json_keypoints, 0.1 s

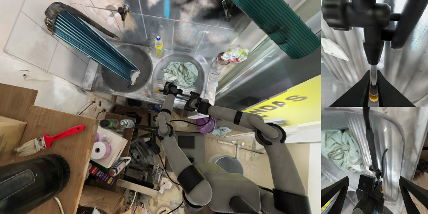R 459 116 84, 43 13 -89, -88 29 -38, 84. L 537 282 -21, -1 22 -97, -98 19 5, 11. Camera 265 290 985, 14 3 -99, 5 -100 -2
{"right": {"points": [406.8, 100.8, 191.4, 504.5, 100.5, 104.4, 413.1, 131.3, 64.3]}, "left": {"points": [538.1, 255.7, 95.9, 521.8, 285.4, -20.3, 552.6, 279.3, -21.9]}}

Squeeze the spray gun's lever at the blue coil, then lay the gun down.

{"right": {"points": [406.9, 100.9, 191.5, 504.8, 100.4, 104.5, 412.8, 131.3, 64.2]}, "left": {"points": [538.6, 255.4, 95.0, 513.0, 287.1, -20.6, 561.8, 277.3, -23.3]}}
